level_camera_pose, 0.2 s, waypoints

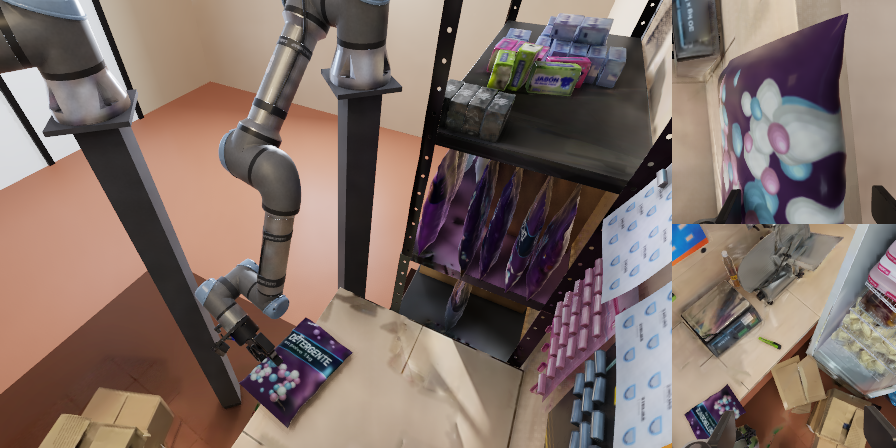R -483 -25 387, 13 89 -43, -96 1 -27, 88. L -171 1047 498, 70 45 -55, -36 89 28, 88. Camera 1064, 0 69 72, 100 0 0
R379494347513589457404501473088 L457762374570545445464589528088

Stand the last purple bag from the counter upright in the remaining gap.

L459762374570545445464589528047
